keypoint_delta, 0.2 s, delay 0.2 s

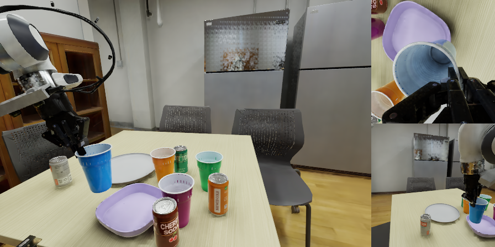R -300 193 462, 31 95 -1, -95 31 2, 7. Camera 384, -1 26 97, 100 4 0

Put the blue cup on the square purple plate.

R595533489490504494499501496
